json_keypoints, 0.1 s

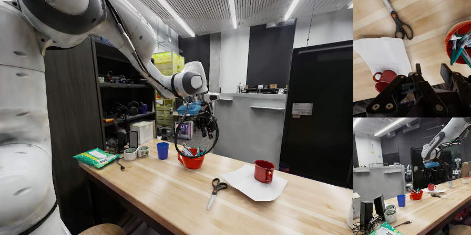R 594 -172 226, 16 -17 -97, 42 90 -9, 40. Camera -35 -407 447, 82 54 -19, 55 -84 -1
{"arm": {"points": [574.3, -151.5, 343.0, 581.3, -198.9, 229.0, 606.2, -144.7, 223.7]}}

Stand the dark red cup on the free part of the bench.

{"arm": {"points": [601.2, -186.7, 335.5, 609.5, -236.5, 222.6, 634.3, -182.6, 216.4]}}
